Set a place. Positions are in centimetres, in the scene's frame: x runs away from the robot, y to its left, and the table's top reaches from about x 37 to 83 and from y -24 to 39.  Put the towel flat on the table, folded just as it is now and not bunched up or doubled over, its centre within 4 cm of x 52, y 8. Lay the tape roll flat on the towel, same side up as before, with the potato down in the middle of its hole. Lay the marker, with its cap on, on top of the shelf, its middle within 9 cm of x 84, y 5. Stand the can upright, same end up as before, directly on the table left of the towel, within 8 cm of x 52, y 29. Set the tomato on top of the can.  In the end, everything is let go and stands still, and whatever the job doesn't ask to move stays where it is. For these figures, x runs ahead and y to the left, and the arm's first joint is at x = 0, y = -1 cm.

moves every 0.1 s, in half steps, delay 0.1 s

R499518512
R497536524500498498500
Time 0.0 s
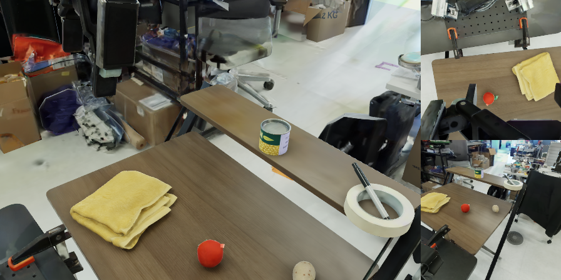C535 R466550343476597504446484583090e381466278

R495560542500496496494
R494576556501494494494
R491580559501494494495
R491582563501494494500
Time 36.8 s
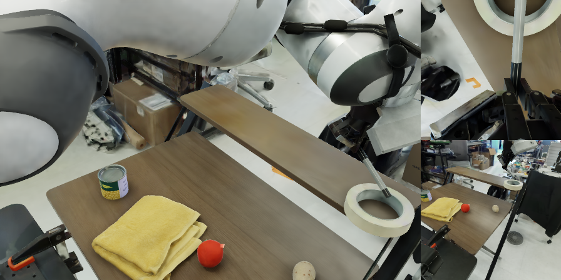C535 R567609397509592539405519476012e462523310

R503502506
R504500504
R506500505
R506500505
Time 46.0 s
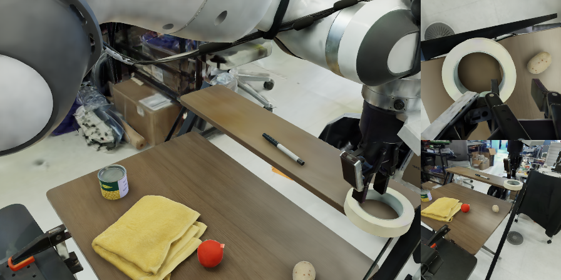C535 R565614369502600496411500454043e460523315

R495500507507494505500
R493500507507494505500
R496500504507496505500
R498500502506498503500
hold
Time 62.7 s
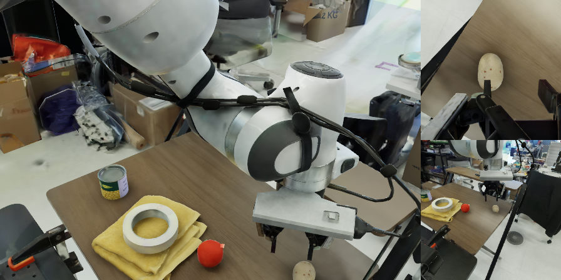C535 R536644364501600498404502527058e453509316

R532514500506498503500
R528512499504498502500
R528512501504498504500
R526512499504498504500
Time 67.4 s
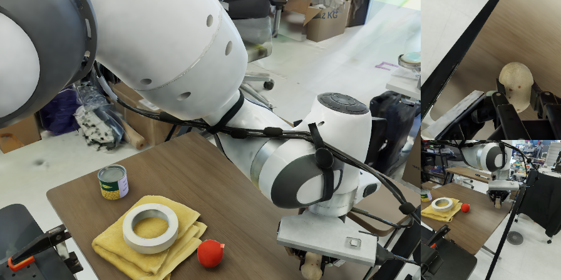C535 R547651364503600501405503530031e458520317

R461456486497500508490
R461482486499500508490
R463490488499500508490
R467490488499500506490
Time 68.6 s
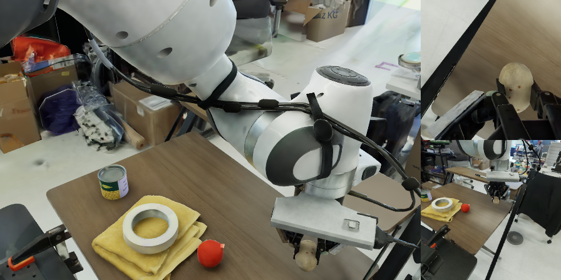C535 R541645362500600500405500531031e455512315

R506504505
R506504503
R506504503
R506504503
R506504503
R506504503
R506504503
R506504503
R506504503
R506504503
R506502503
R504500502
R481498508500496500490
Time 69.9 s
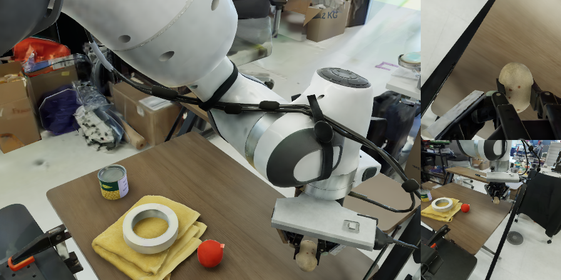C535 R542645363500600500405500531031e455513316

R460494516500492500490
R431490522500488500490
R408486526498484500490
R395478522498482498490
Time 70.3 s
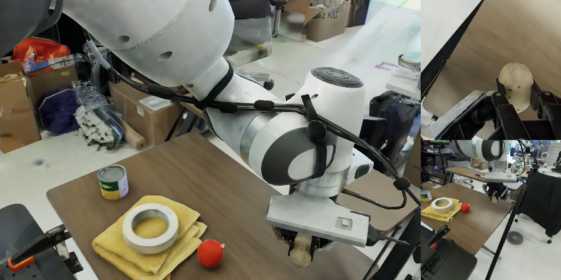C535 R537647367499600501404499528031e454512317

R389470518496480498490
R386466513496480498490
R384464509496480498490
R410468498496484496490
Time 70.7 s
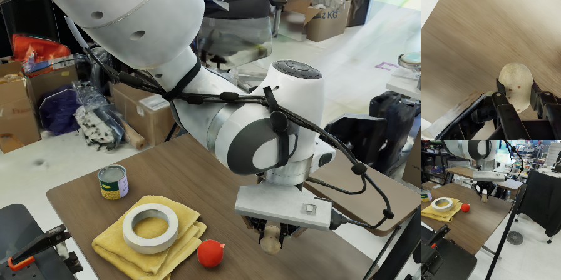C535 R525646373498600502402498522031e451507318

R410470496496484496490
R406474497496482496490
R395476502496482496490
R413476500496484496490
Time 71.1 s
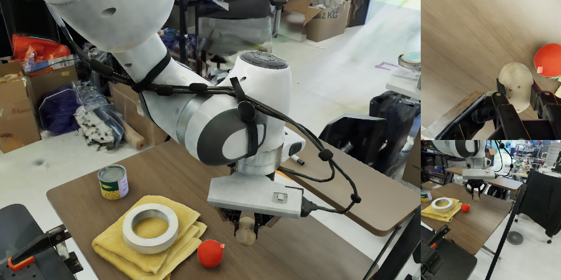C535 R514644376498600502401498515031e447501319

R409476502494484495490
R407476502495484493490
R397478506497484494490
R415480500497488494490
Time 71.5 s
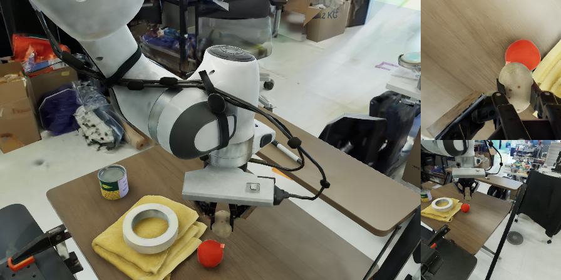C535 R503644380498600501400498508031e443498321

R411480500496488496490
R409478500496488496490
R401480505496486496490
R418480499499488494490
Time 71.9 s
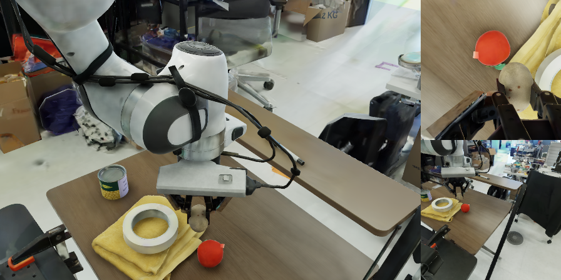C535 R490643384497600501400497500031e438494323

R413482500499488494490
R411484502499488494490
R407486504497488494490
R420486499496488496490
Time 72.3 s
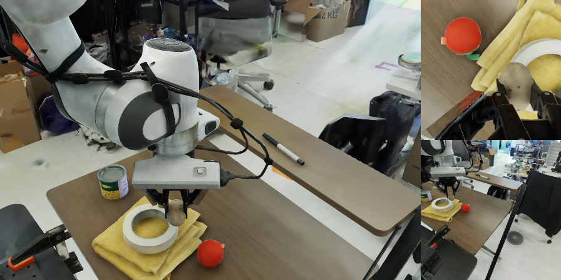C535 R481644388498600501400498495031e435492325

R438500493498492496490
R459512487499496494490
R472520483499498494490
R478524481499498494490
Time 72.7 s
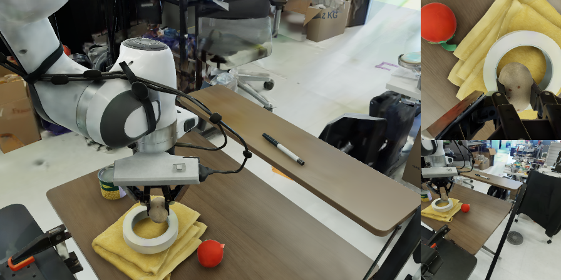C535 R472645390498600501400498491031e433492327

R482526484
R483526486
R485524486
R485520488
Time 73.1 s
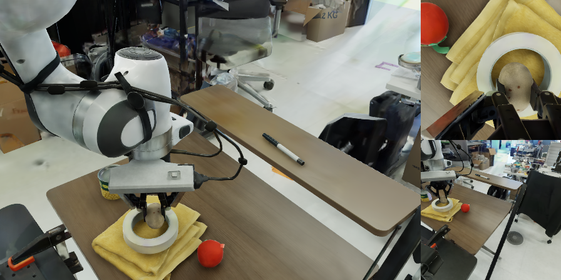C535 R471649389498600501400498491031e433494328

R487518488
R489516491
R491512491
R493506489
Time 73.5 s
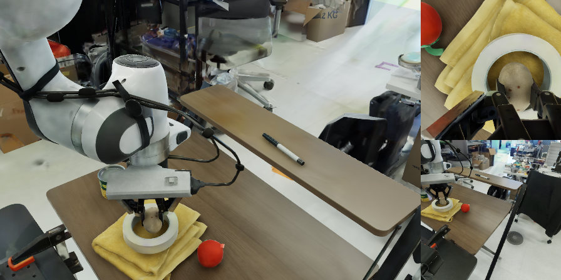C535 R469651389498600501400498491031e434495329

R495502489
R497500490
R497500490
R497500492
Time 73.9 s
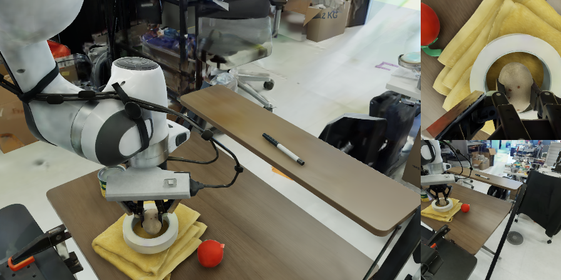C535 R470652389499600501400499491031e434495330

R495500491
R493500491
R493498493
R497496494
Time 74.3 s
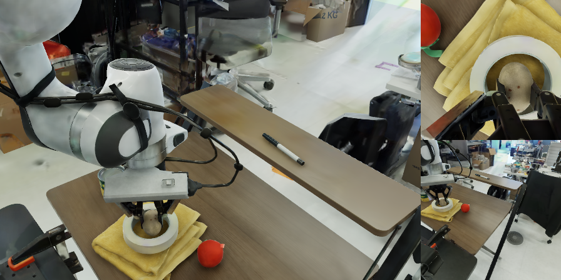C535 R469652389500600500400500491030e433495330

R498494496
R500494498
R500492498
R500492498
R500494498
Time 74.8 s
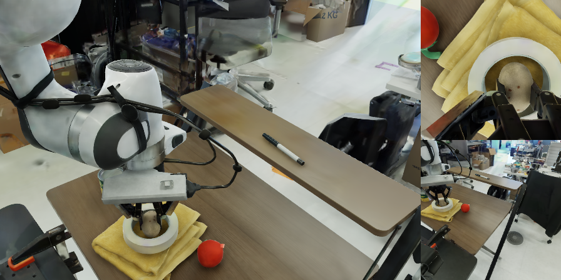C535 R469653388500600500400500491030e433495331

R500494498
hold
hold
hold
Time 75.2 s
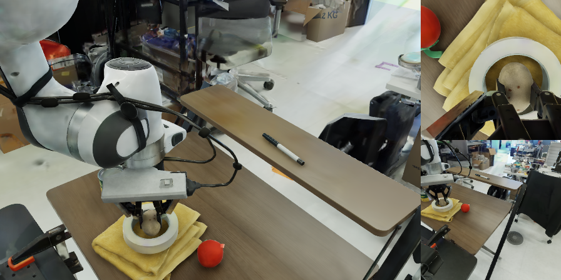C535 R469652388501600500400501491030e433495330

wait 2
R502510500
R502516502
R502518502
R502520504
R502520504500498502514
R501520506500498502514
R503518506500498502514
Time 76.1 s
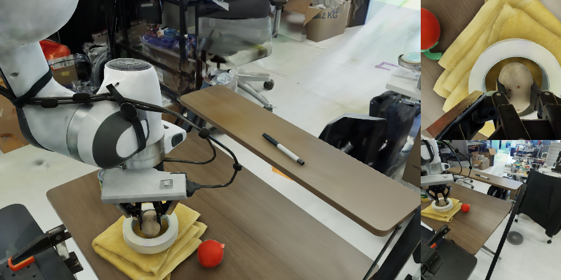C535 R469652388501600500400501491036e433495330

R503516506500498502508
R500496504
R498476500
R494456497
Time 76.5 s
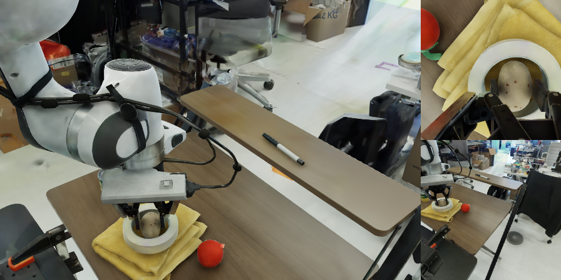C535 R469652388501600500400501491045e432494330

R493436493
R489430491
R487432488
R506442481500492502500
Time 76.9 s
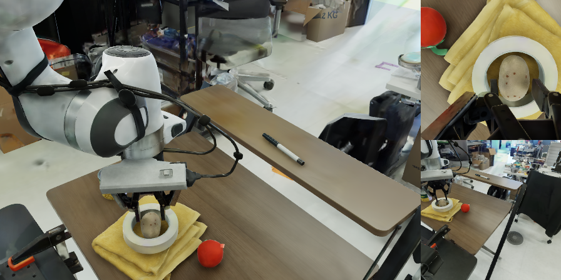C535 R469645388501600500400501491045e431490327

R527450475500484504500
R552472466500472504500
R571492462500464504500
R570506468502464504500
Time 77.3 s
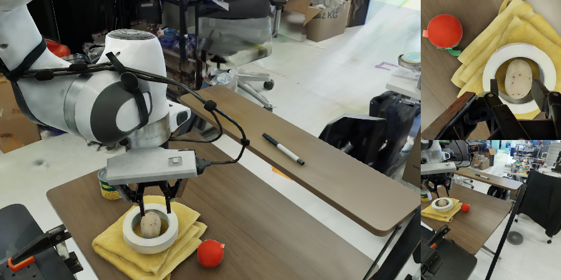C535 R475639383502600499402502481045e430487322

R577514475502460504500
R576522483502460504500
R574526488500460504500
R557526498502470504500
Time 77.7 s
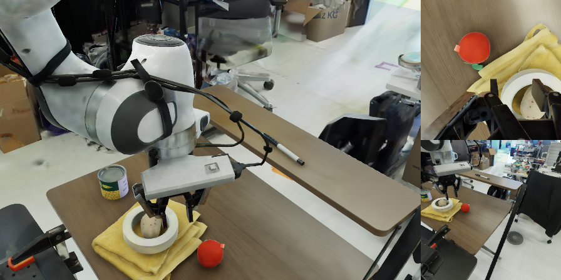C535 R486640377502600499407502464045e435488318

R548526503502474504531
R542522507502476504531
R540520507502478504529
R538518506502480504519
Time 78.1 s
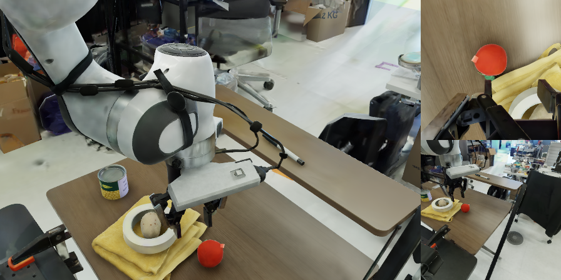C535 R492642375502600499410501456062e439491317

R534516506502482504509
R529516507502484504500
R527516507502486504500
R525516509502486504500
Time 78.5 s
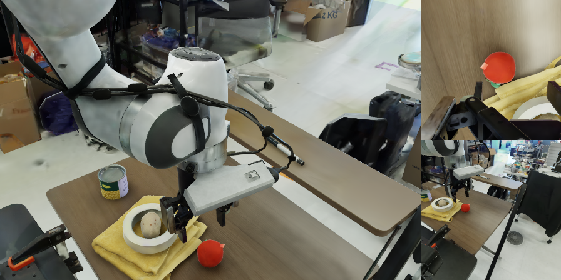C535 R496643373501600499414501450076e441493315

R525516509502486502500
R521514508502488502500
R515512510502490502500
R511510511502492504500
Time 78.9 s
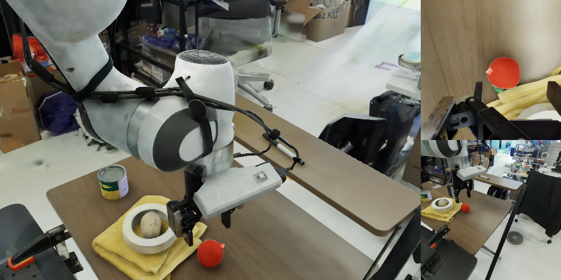C535 R498643373502600499416501446076e442494315

R509510513502494504500
R508510515502496504500
R508510515
R507510511
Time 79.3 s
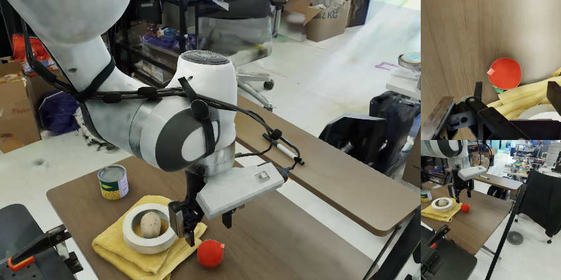C535 R499644373501600499416500445076e443495315

R505508507
R504504504
hold
hold
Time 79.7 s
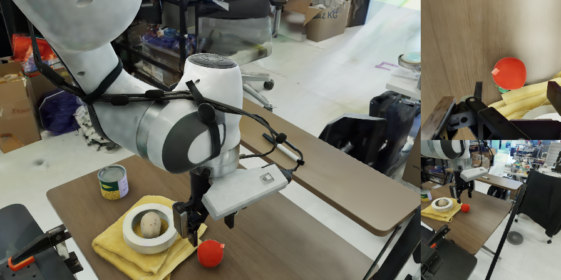C535 R500645374500600500417500444076e445496315

R496496500
R496496500
R496498498
R496498498
R496498498
R496498498
R496498498
R496498498
R496498498
R496498498
R496498498
R496498498
R498496498
R498496498
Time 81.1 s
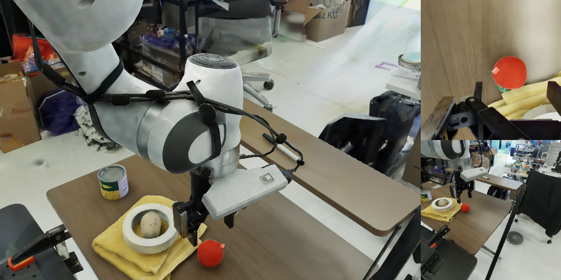C535 R499645374499600500417499445076e445497315

R500496500
R500496500
R500526500
R500558502
R502568504
R505580509
R511584511
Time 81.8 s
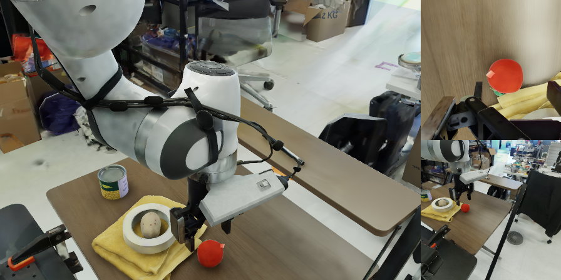C535 R498649373499600499417498444076e445498316

R517572514
R520560516
R522544517
R522534517503500494500
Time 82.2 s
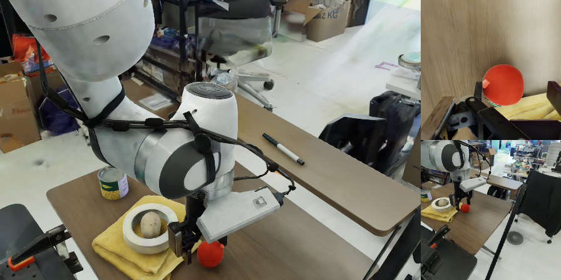C535 R497656373497600499417497445076e448502318

R522526515503500494500
R522524515503500494500
R521522514
R521520512
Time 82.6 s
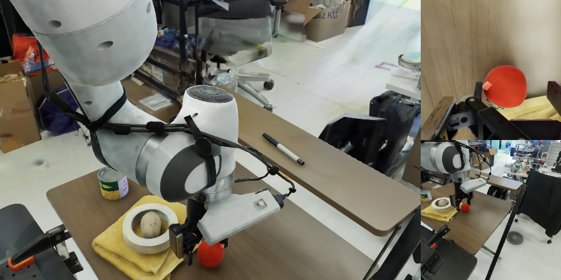C535 R497657373498600500417498444076e449504319

R517518510500500496460
R511514507500500498460
R507508507500500498460
R506504505500500498460
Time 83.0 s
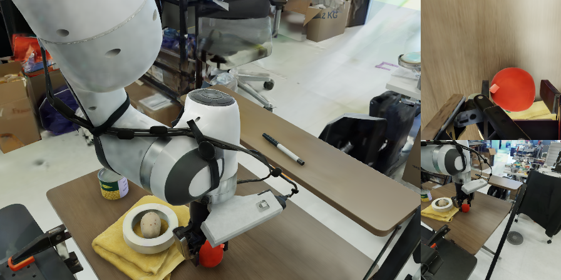C535 R499659374499600500417499444052e449505319

R506504505500500498460
R506504505500500498460
R504504504500502498460
R504502502500502498460
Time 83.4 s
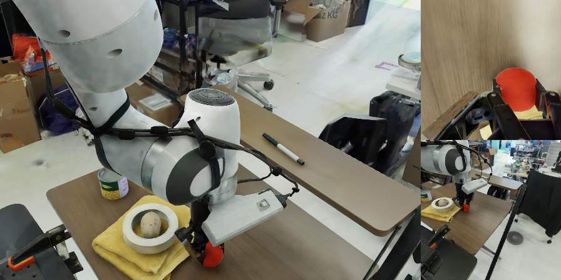C535 R499659374500600500417500444040e449505319

R500480500500500500460
R496458498
R493418493
R485382488
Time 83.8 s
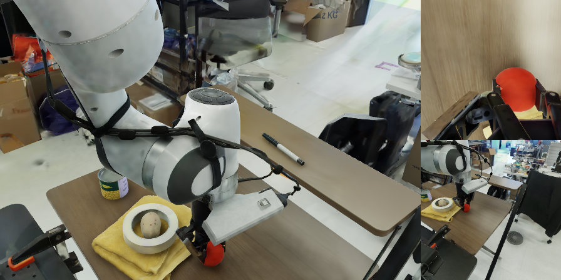C535 R501657376501600501417501444040e449504319

R480394484
R472418477
R469450474497502506490
R466474476497502508490
